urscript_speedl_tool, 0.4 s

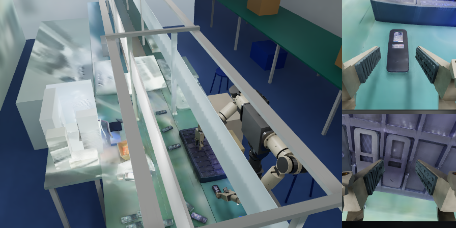R 237 1701 1776, -2 100 0, 43 1 -90, 50. L 367 1721 1315, -25 64 72, 94 -1 34, 56. Camera 1777, 0 60 80, 100 0 0

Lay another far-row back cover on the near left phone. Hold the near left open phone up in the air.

speedl(in_tool([-0.003, -0.009, 0.006, -0.01, 0.00, 0.15]), a=5) # right
rq_move(81) # right
speedl(in_tool([0.010, -0.001, -0.010, 0.00, 0.00, 0.00]), a=5) # left
rq_move(63) # left
